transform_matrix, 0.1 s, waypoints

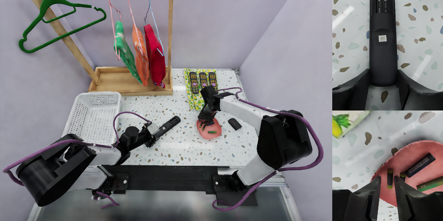R 324 -195 32, 19 -10 -98, -51 -86 -1, 21. L 238 86 19, 54 -71 -45, -79 -61 1, 47. Camera 29 26 703, 47 0 -88, 1 -100 0
right matrix: 0.835 -0.514 0.194 0.324 -0.504 -0.857 -0.102 -0.195 0.219 -0.012 -0.976 0.032; gripper: 0.021
left matrix: 0.279 -0.794 0.541 0.238 -0.355 -0.608 -0.710 0.086 0.892 0.006 -0.452 0.019; gripper: 0.047

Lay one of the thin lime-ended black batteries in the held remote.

right matrix: 0.841 -0.515 0.168 0.318 -0.503 -0.857 -0.110 -0.196 0.201 0.008 -0.980 0.020
left matrix: 0.278 -0.793 0.542 0.238 -0.358 -0.609 -0.708 0.086 0.891 0.003 -0.453 0.019; gripper: 0.000
